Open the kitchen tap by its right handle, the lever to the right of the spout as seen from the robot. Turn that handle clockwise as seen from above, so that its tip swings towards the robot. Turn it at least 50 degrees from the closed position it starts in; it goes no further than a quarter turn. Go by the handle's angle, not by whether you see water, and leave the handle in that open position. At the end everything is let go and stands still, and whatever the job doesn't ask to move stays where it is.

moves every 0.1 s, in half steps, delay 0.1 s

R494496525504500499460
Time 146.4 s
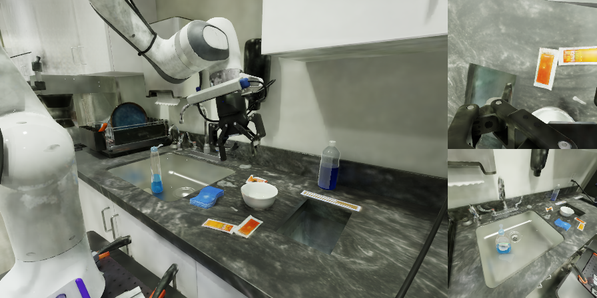C515 R508545383513595473416525548088e409439333

R488494551509498499460
R482490580516498497460
R478486598520498496460
R478484604522498497460
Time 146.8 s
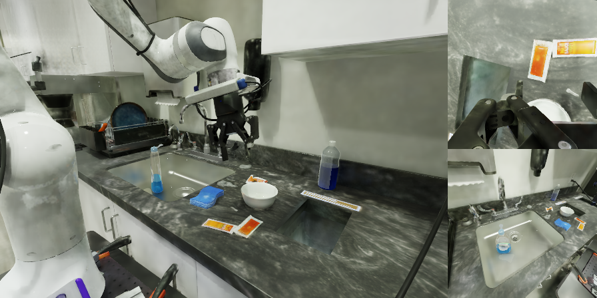C515 R506545388514596475415524547067e409439333

R484484581518500497460
R484484581516500497460
R485486585518502497462
R482486599520500498471
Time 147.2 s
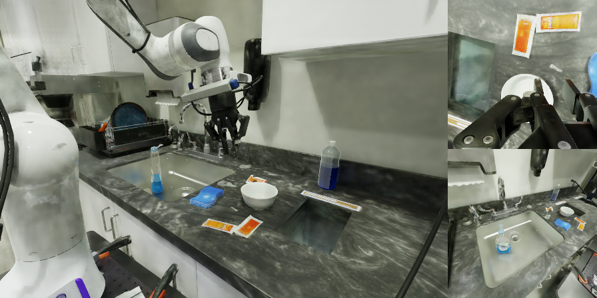C515 R503543400516597484414522547029e409439333

R488488582515502499481
R489488585515500499490
R489490591518500497500
R488488601520500498500
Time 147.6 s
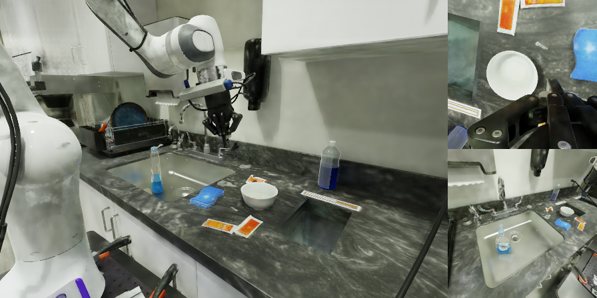C515 R500542412518598492414519547001e409439334

R490490583515502499500
R489490585517502499500
R489490591517502499500
R487490603520500498500
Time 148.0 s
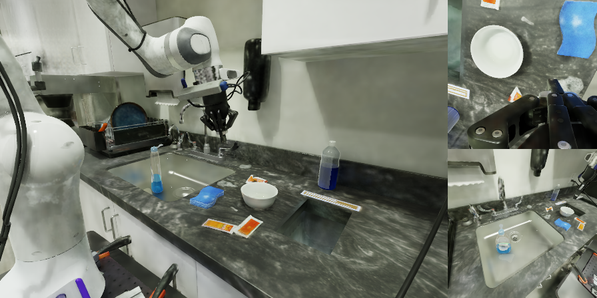C515 R498540425519598501414516547001e411439337

R491492585515500499500
R490492587517500499500
R491492592517500499500
R491490604519500500500
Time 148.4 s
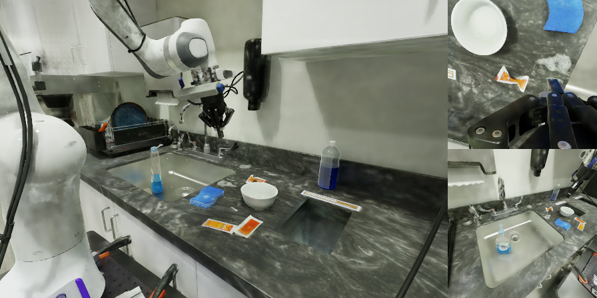C515 R496539437521597509413514547001e413439340

R493492586515502501500
R493492590516502501500
R494492595517500499500
R493492605519500500500
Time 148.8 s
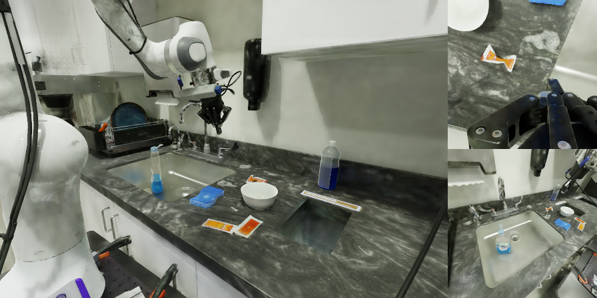C515 R494538448522596517412511547001e416439344

R493494586515500501500
R495496591516500501500
R498494596519500500500
R497494606521500499500
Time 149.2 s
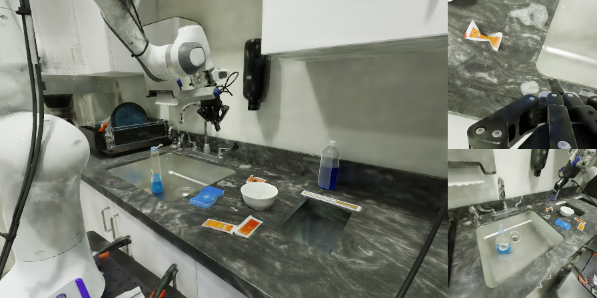C515 R493537460522594525412509546001e418439349

R497496587515500501500
R498498590515500501500
R502496597517500499500
R504496604519500500500
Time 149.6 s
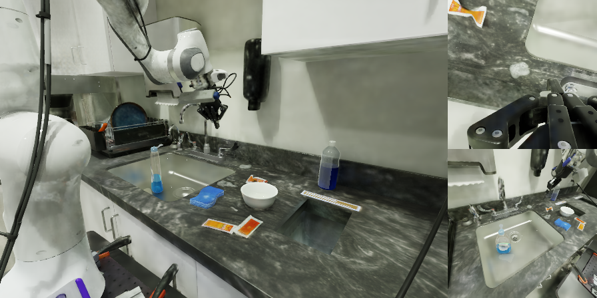C515 R492537472523592533411506545001e421440355

R504498590516500501500
R505502582515500501500
R507500574513500500500
R507500568512502502500
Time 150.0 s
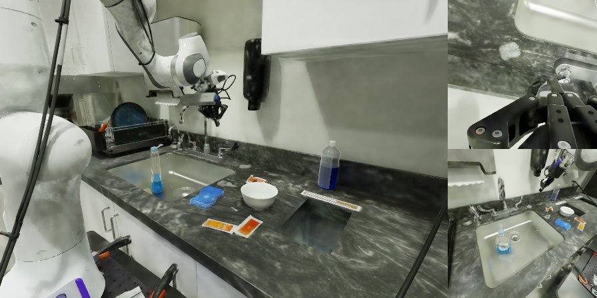C515 R492537483524589540411504545001e424442361

R505498561512502502500
R506498552510502501500
R503498541508502501500
R503498537508502502500
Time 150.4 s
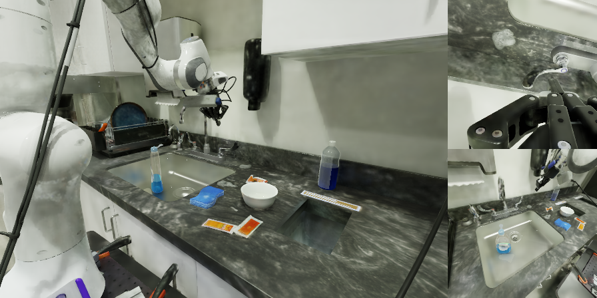C515 R493538490524587543410503544001e427443365

R503496535506502502500
R503496535506500502500
R503496535508500502500
R504498533508500502500
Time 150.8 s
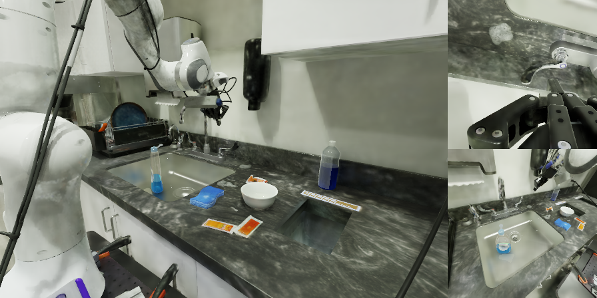C515 R494538493524586545410502544001e428444367

R504498527
R504498520
R503496516
R501496515
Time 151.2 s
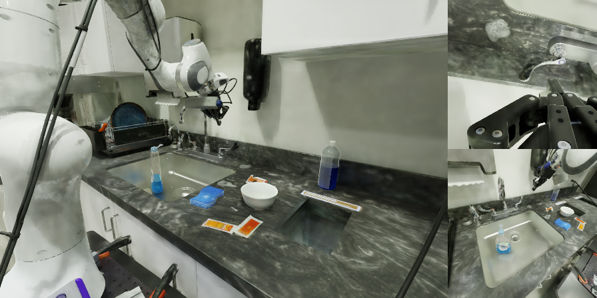C515 R494538495523586546411500545001e428444368

R502496513
R501498511
R502498507
R501500504
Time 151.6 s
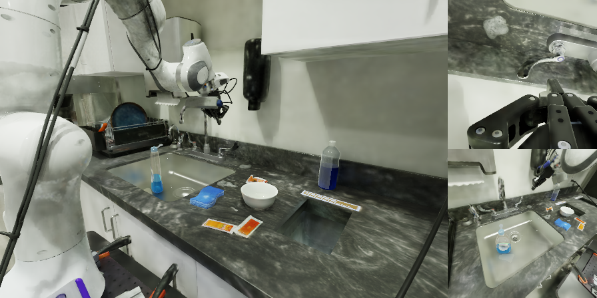C515 R494537497523585547411499545001e429445369

hold
hold
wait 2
R508512521494506498500
R517522544489510496500
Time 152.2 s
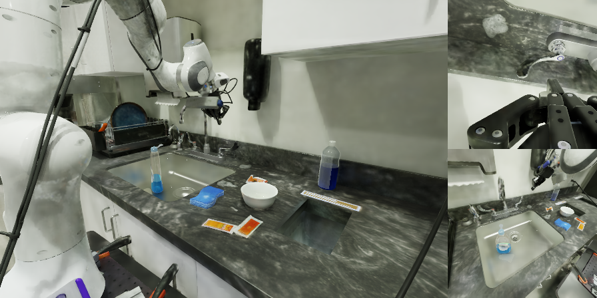C515 R494537497523585547410499544001e429445369

R527538564483514494500
R536548577481518494500
R544552584479520493500
R548556585477522493500
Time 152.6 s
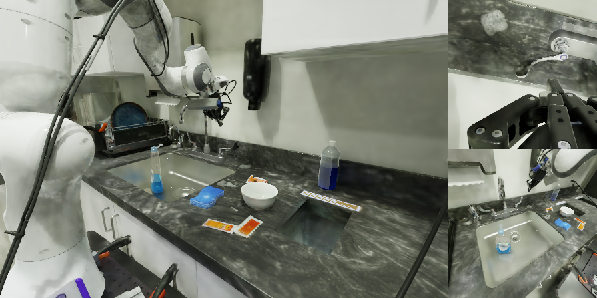C515 R496542505526587541412504547001e432449378

R550556586477524493500
R550554584478524491500
R551558582478524489500
R552562578478524489500
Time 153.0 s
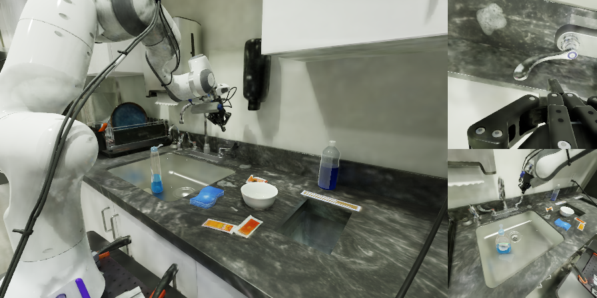C515 R499550517530591530416511553001e436460392

R551564576479524487500
R549570569483522488500
R547576562487518487500
R541564547491514489500
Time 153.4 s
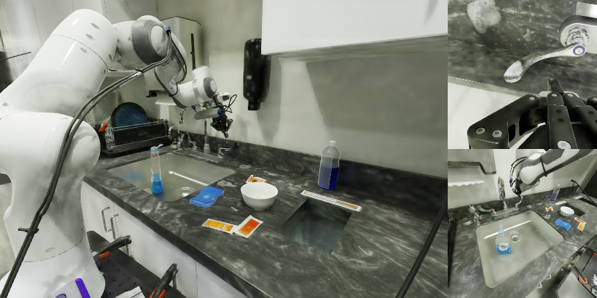C515 R502560525533592520420517557001e438473404

R537562533493512489500
R533560521495512490500
R527552509497510491500
R523548501497510491500
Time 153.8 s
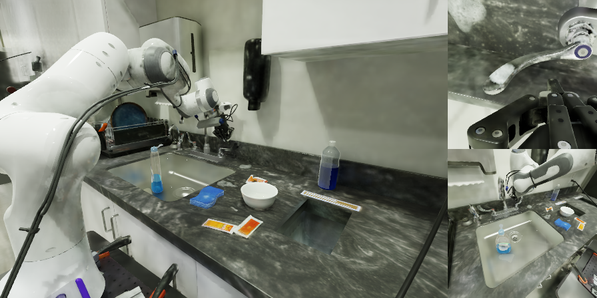C515 R505573532535592516421519559001e440487412

R520536498499508491500
R518526497501508492500
R520512492501508492500
R522502484498508493500
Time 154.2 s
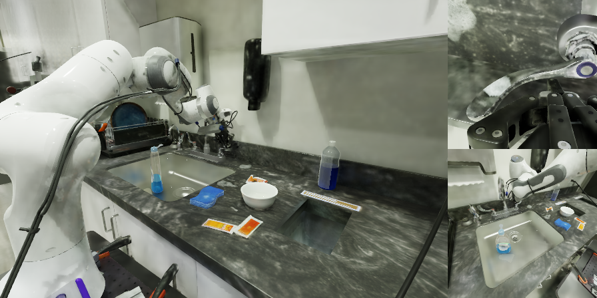C515 R505580532535593515422520559001e440491414

R520496471496508494500
R518494459492506498500
R506492443489506501500
R497490427486506504500
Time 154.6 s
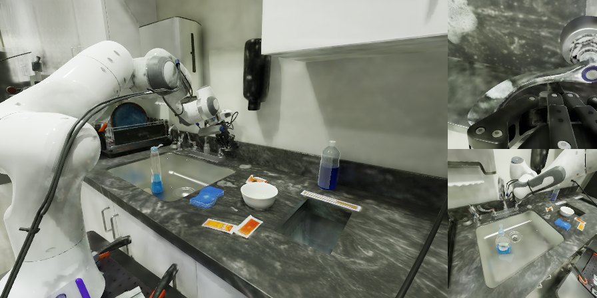C515 R506581531535593514422520559001e440491414

R481484418484506505500
R467480414480504508500
R452484410478504510500
R438490406475504513500
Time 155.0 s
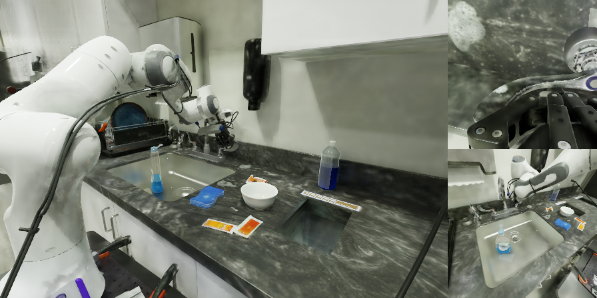C515 R505580528534593512422521559001e440488413

R431494414475504513500
R422500418474504515500
R422504424477504513500
R423506433477504513500
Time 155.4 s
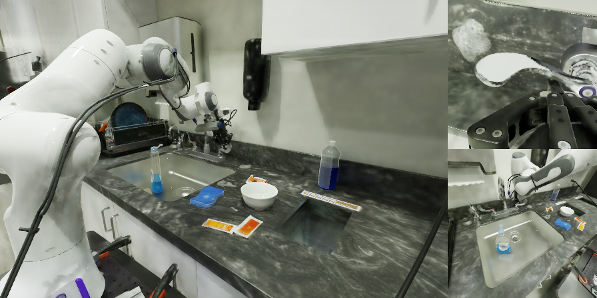C515 R502578524532595508422522558000e439484411

R428502443479502512500
R435496449482502511500
R442476458484502511500
R446454465486502510500
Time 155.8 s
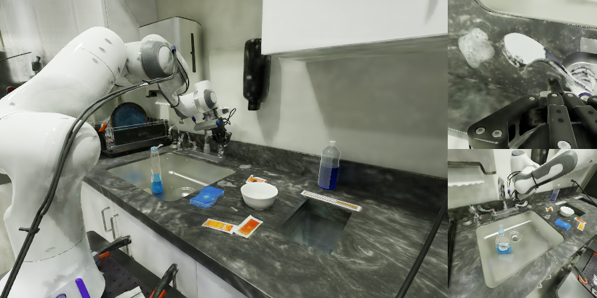C515 R501577521530595504422523558000e439482410

R447424468489502509500
R451400469491502508500
R460384462492504504540
R471376453493504502540
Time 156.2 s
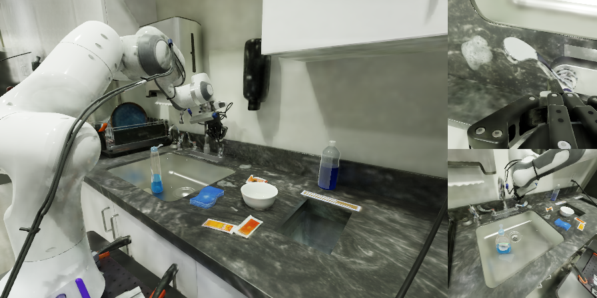C515 R494568520527596501420521557002e437478408

R476392446494504500540
R475412441496504501540
R480446445494504500540
R487474449494504500540
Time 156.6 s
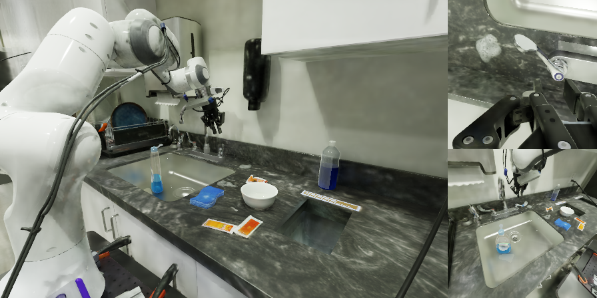C515 R491552518527596501420521557035e435471404

R493490458494504500540
R497498463494504500540
R499496466496504501532
R500494468496504501523
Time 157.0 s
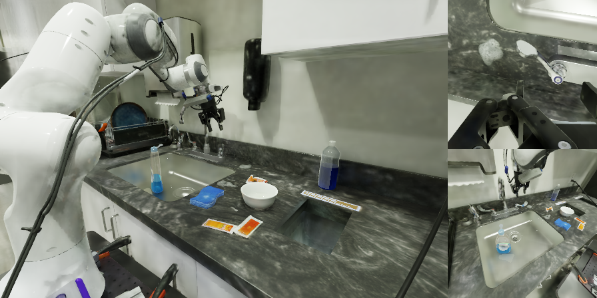C515 R489551516526596501420521557065e434469403

R501490473496504499514
R501490477498504499506
R502492486
R504498493
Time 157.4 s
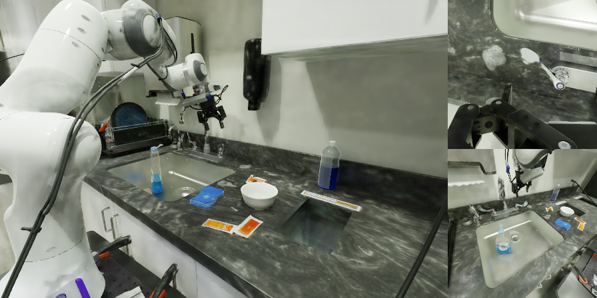C515 R489550513526597499421522557089e433467401

R504502499
R503504503
R503504505
R503502505
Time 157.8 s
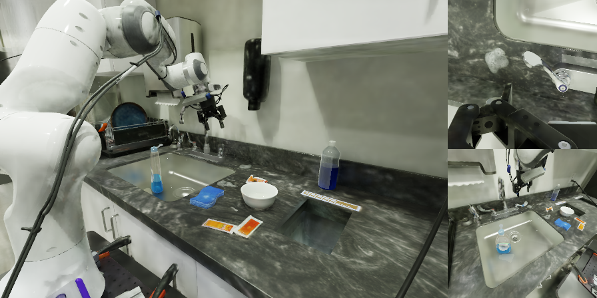C515 R489550511526597498421522557089e433466400

R502502507
R502502507
R502502507
R502502507
R502502507
R502502507
R502502507
R502500507
R502500507
R502498507
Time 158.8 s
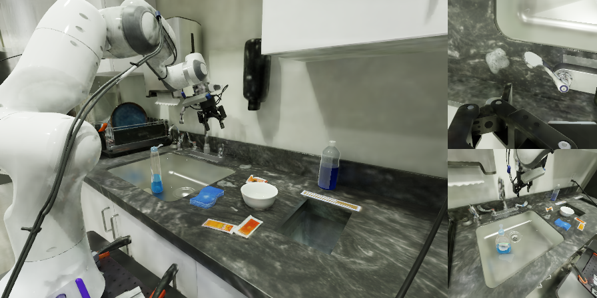C515 R489550511526596498421522558089e433466400

R500498506
R501500504
hold
hold
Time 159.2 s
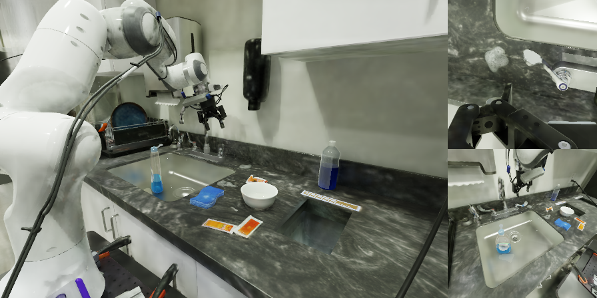C515 R489550512526596499421522558089e433466400

hold
hold
hold
hold
